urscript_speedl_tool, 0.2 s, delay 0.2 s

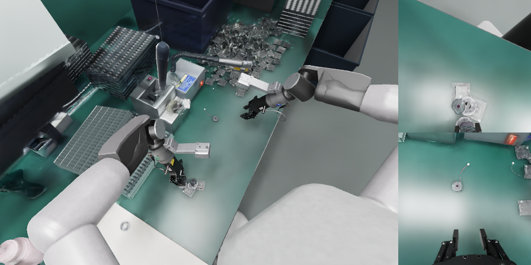R 183 779 516, -45 87 22, 39 -3 92, 34. L -60 831 257, 31 92 -25, -13 -21 -97, 25. Camera 879, 0 88 48, 100 0 0

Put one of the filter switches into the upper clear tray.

speedl(in_tool([0.016, -0.031, 0.004, 0.05, 0.02, -0.07]), a=5) # right
rq_move(130) # right
speedl(in_tool([0.008, 0.006, -0.030, 0.00, 0.00, 0.00]), a=5) # left
rq_move(202) # left
